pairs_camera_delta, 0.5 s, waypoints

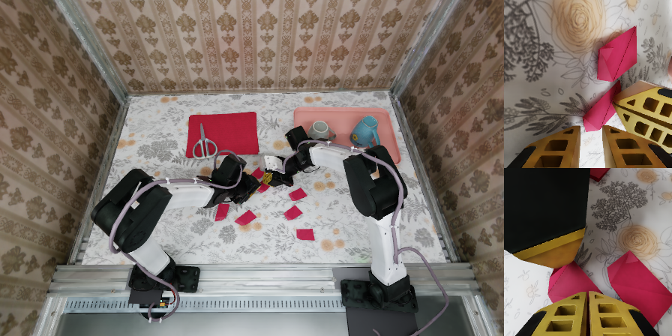R 49 45 936, -73 45 51, -18 -85 50, 0. L 9 68 914, 56 6 83, 61 -71 -36, 14. Camera 851, -2 -50 -87

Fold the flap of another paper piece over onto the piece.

R: position x=+2 y=+4 z=+2 rotation rx=-0.6 ry=+0.6 rz=-0.7 | L: position x=+6 y=-5 z=+0 rotation rx=+0.4 ry=+0.2 rz=-0.4 grip=+1
